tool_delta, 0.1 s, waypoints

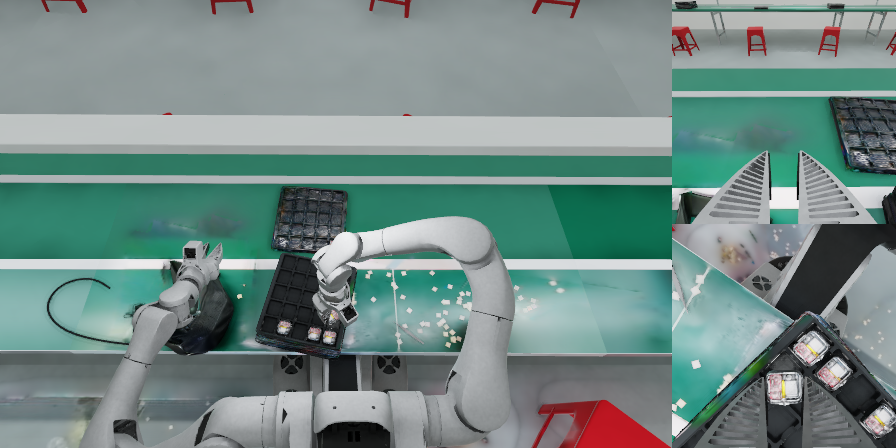R 0 1204 431, 0 100 0, -83 0 -56, 41. L -383 1146 636, 0 58 82, 100 0 0, 30. Camera 1341, 1 84 54, 100 -1 0

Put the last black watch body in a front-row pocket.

R498517503500501486495 L500500500500500500501
